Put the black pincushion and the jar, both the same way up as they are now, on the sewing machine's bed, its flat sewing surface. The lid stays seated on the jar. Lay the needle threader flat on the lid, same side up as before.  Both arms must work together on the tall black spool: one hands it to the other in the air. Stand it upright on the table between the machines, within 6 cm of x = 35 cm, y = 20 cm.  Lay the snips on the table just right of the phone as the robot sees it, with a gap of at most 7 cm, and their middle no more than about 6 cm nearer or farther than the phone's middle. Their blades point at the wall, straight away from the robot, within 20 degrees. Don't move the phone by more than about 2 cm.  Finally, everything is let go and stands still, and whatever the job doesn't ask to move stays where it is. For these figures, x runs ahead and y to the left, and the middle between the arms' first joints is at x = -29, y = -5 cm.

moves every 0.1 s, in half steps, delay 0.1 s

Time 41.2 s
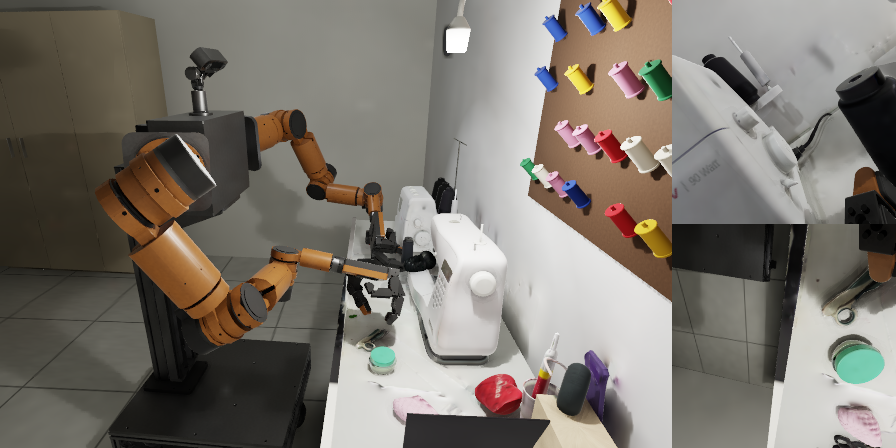C520 R528654492493596474423511563052e448615437 L566660607594534507509496401083e482616692

L478490499500500500480
L482484498500500500480
L482482498
L480480500
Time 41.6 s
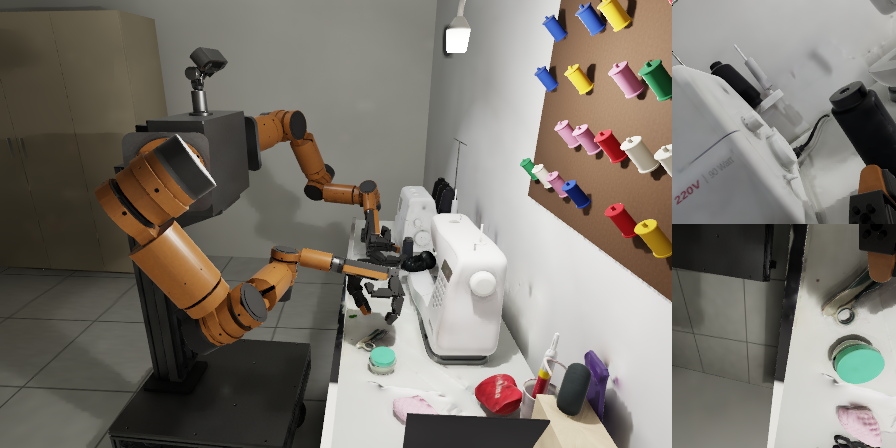C520 R528654492493596474423511563052e448615437 L562658607594534507509495401063e479617694

L480480500
L488490499
L490488499500500500490
L488480499500500500490
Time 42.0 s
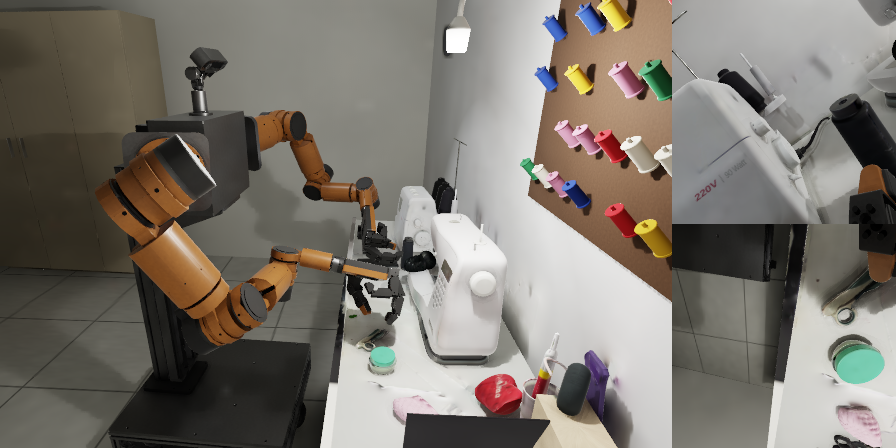C520 R528654492493596474423511563052e448615437 L558654607594534507509495401058e478617696

L490482499
L494492499
hold
hold
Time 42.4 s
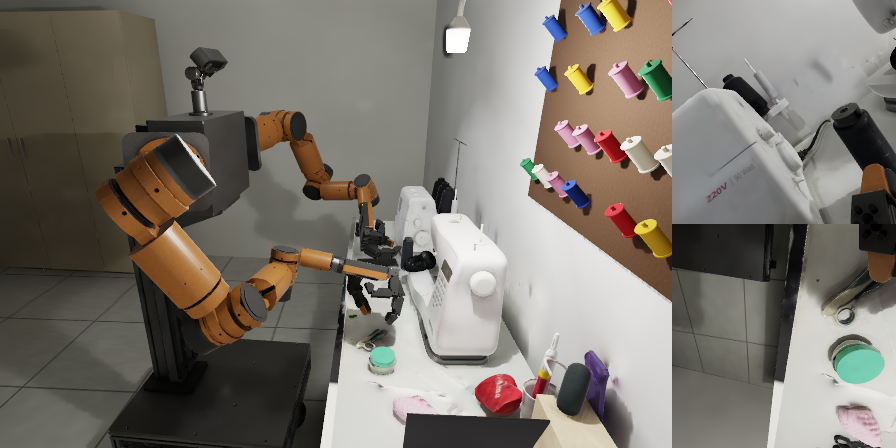C520 R528654492493596474423511563052e448615437 L556652607594534507509495400053e478617697

hold
L506510503498498498520
L513520507495498495520
L513524507493498493506
L509520505496496497500
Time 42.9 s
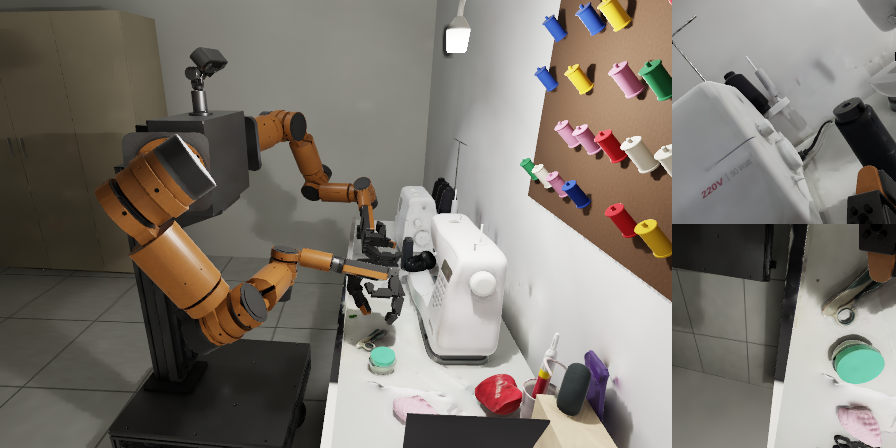C520 R528654492493596474423511563052e448615437 L558654607595531507509493401073e476618697

L511518505496496498514
L519518504495498495515
L519520506496498497500
L517518504496498498500
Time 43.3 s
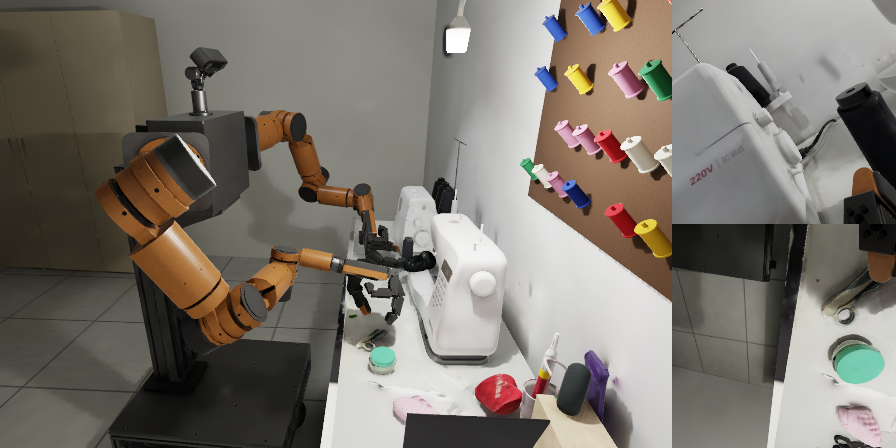C520 R528654492493596474423511563052e448615437 L562658608596527508511489401088e473620696

L521514504
L525510503
L526508501
L518506502
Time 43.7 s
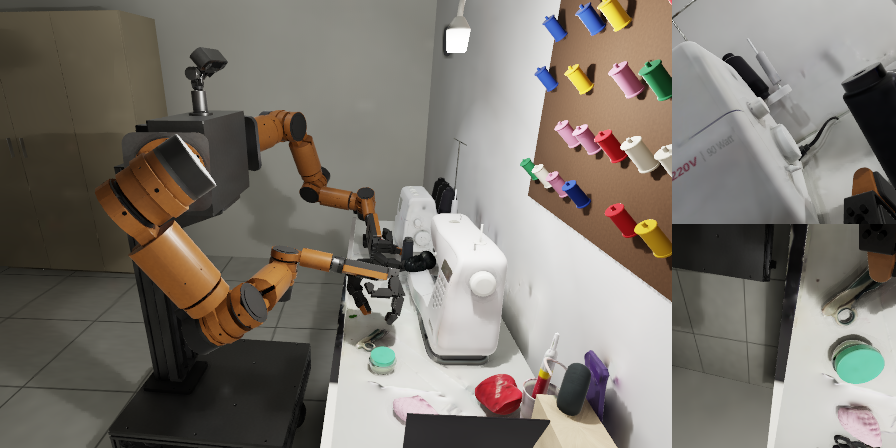C520 R528654492493596474423511563052e448615437 L566661609596527508512488401087e475619694

L518504502
L520506502
L520506502
L514504500
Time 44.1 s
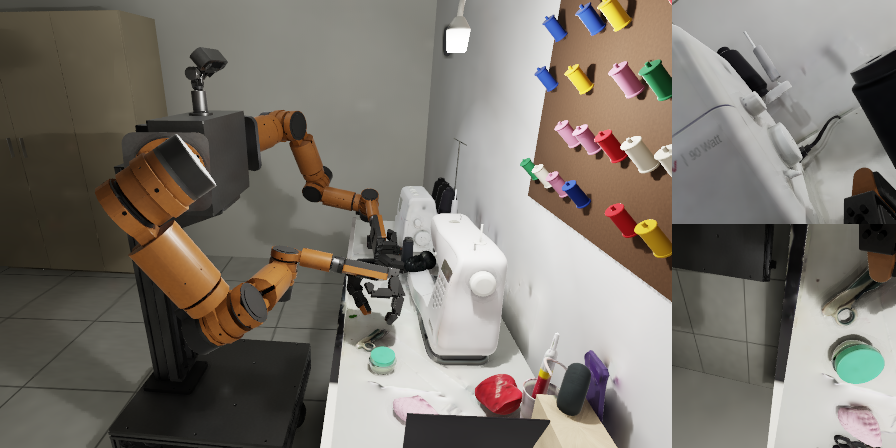C520 R528654492493596474423511563052e448615437 L571662610596527508512488401087e478618692

L506500499500500500482
L500500498500500500482
L500500496500500500484
L500500496500500500484
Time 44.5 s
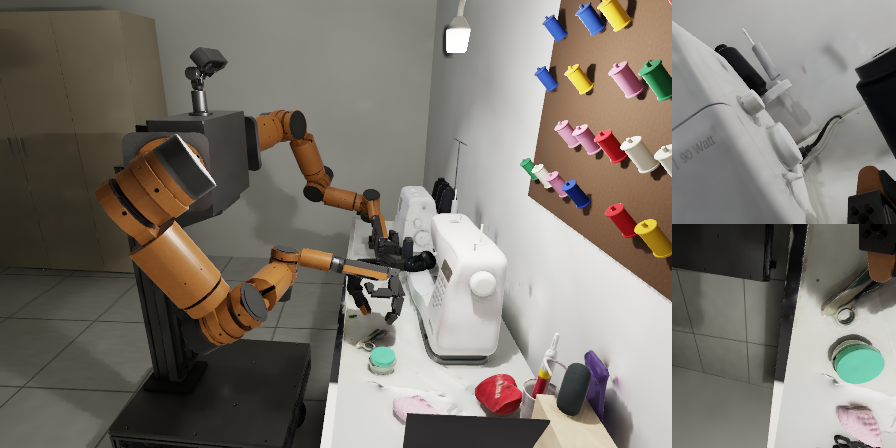C520 R528654492493596474423511563052e448615437 L572663609596527508512488401061e479618691

L500500498500500500483
L502500498500500500484
L502500498500500500483
L500500498500500500486
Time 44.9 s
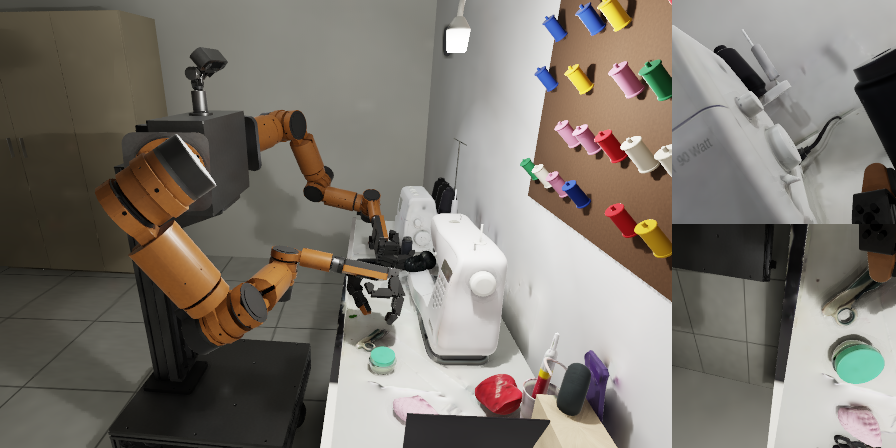C520 R528654492493596474423511563052e448615437 L572663609596527508512488401033e479618691

L500500498500500500493
L500500498
L509492495
L519486494
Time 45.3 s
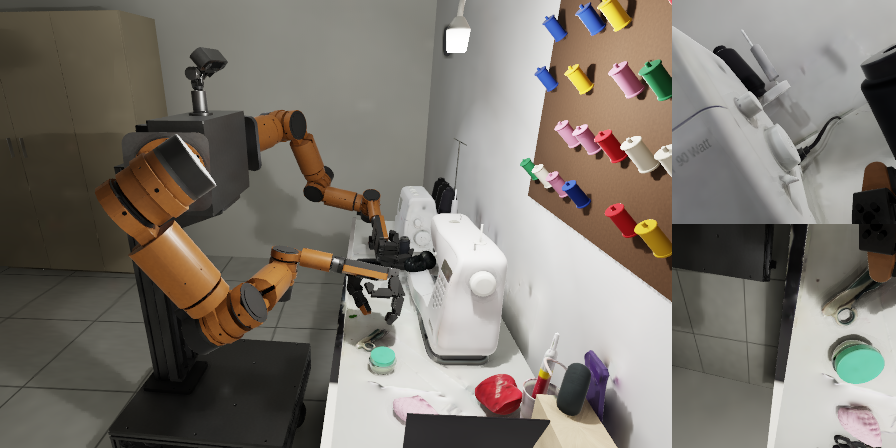C520 R528654492493596474423511563052e448615437 L572662608596527508512488401024e479617690

L523482493
L513488494
L508496497
L506500499
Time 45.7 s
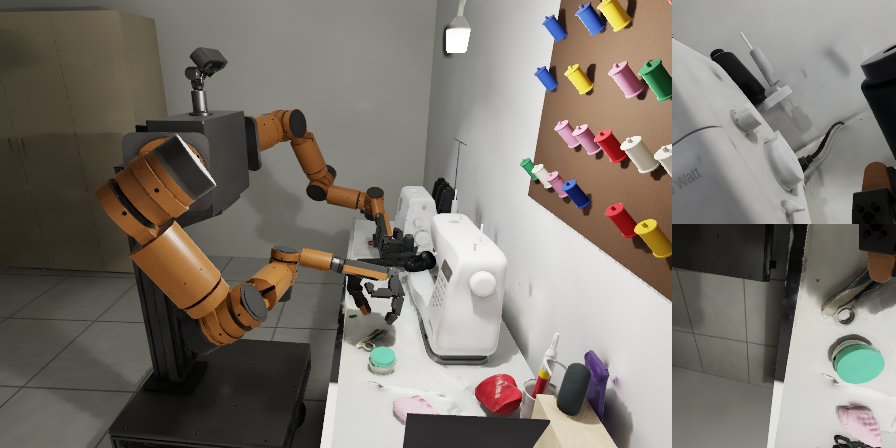C520 R528654492493596474423511563052e448615437 L576660607596527508512488401024e482616689

L506498497
L506498497
L506500497
L506500497
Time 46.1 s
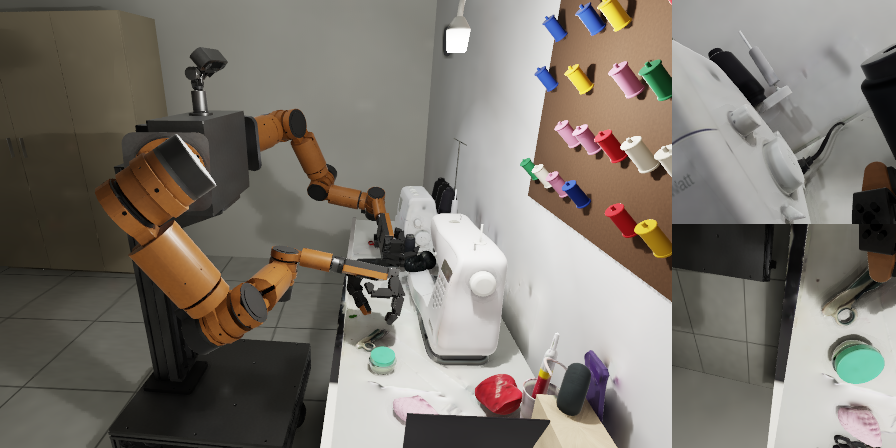C520 R528654492493596474423511563052e448615437 L577660607596527508512488401024e483615688

L504500498
L504498498
L504498498
L506500497
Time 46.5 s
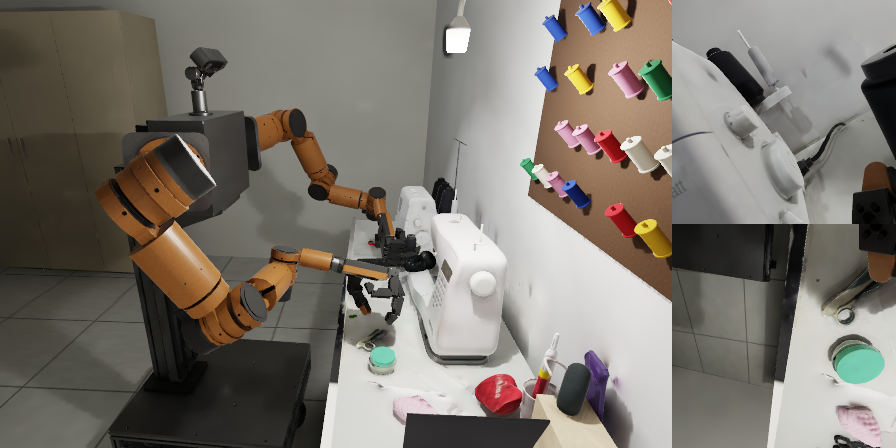C520 R528654492493596474423511563052e448615437 L578660607596527508512488401024e484615687

L506500499
L504500498
L504500498
L504498498
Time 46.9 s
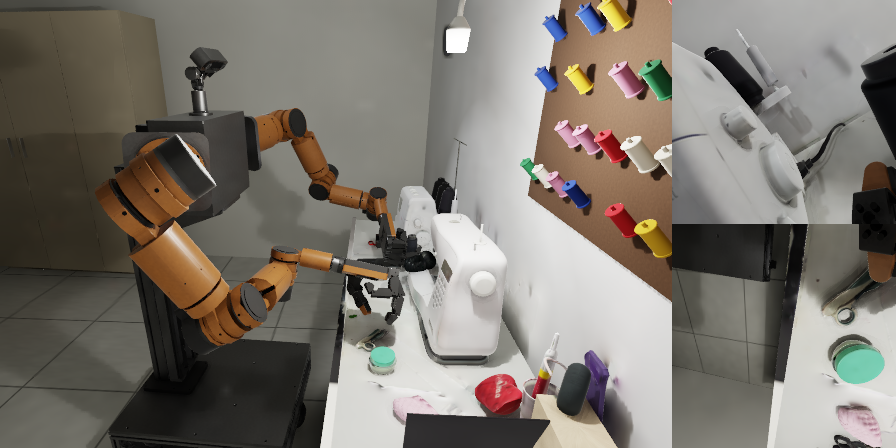C520 R528654492493596474423511563052e448615437 L579660607596527508512488401024e485614687

L504498498
hold
hold
hold
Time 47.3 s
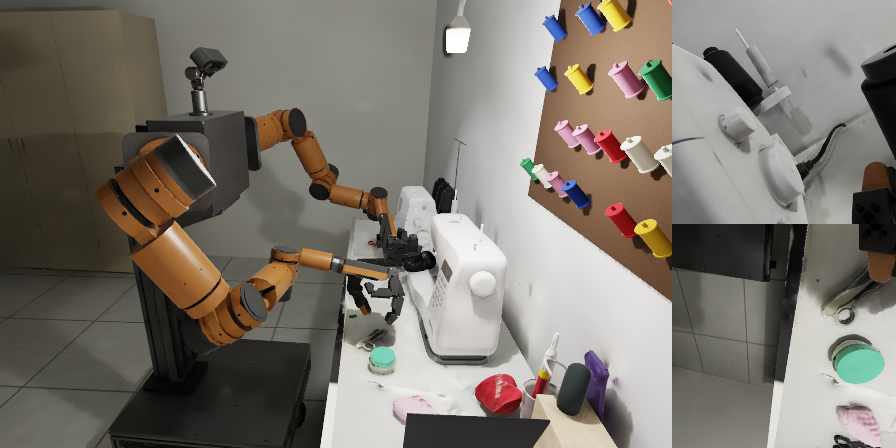C520 R528654492493596474423511563052e448615437 L579660606596527508512488401023e486614686

hold
L508504497497500504500
L516508496491500509500
L514508496493500507500
L508508497
L504506498
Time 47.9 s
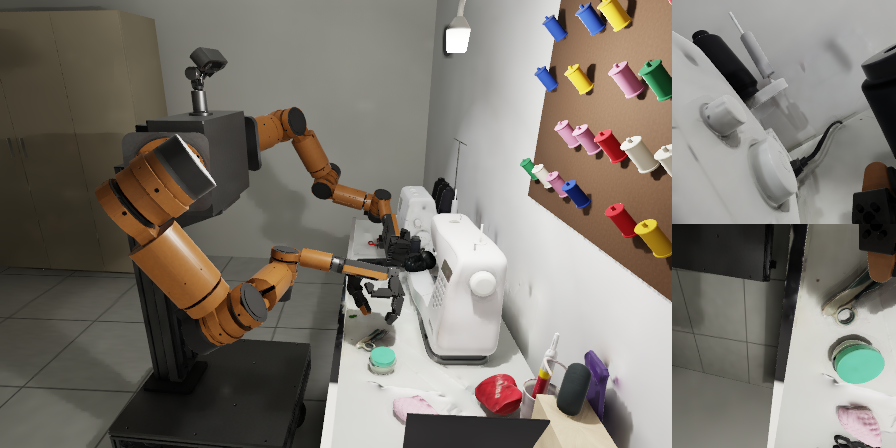C520 R528654492493596474423511563052e448615437 L581661606595531506512484402023e488612684

L502506500
L500506500
L500506500
L500502500498500500520
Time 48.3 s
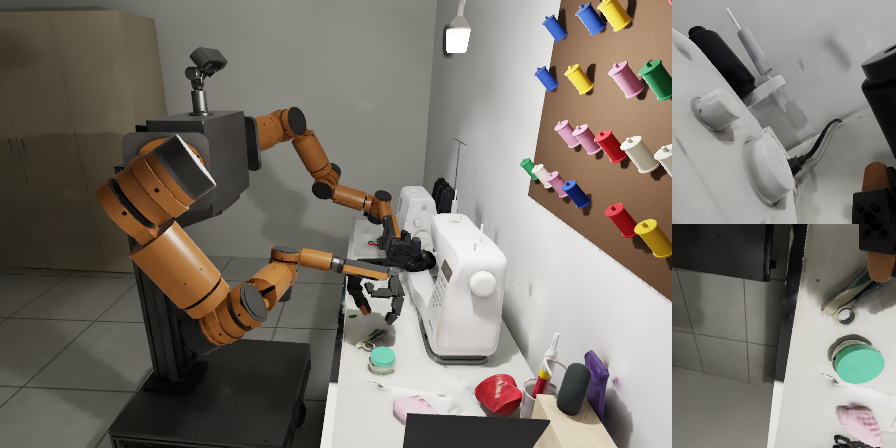C520 R528654492493596474423511563052e448615437 L582663605595531506512484402023e489612683

L500500500498498500520
L500500502500498500516
L500500502500500500509
L500498502500500500516
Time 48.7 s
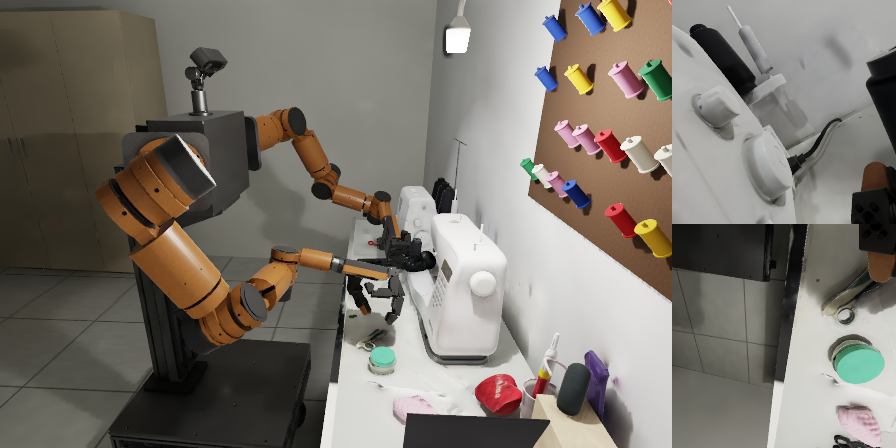C520 R528654492493596474423511563052e448615437 L582663606595532507513483402050e488612683

L500496502500500500513
L500496504500500500518
L500496504500500500513
L498494504500500500510
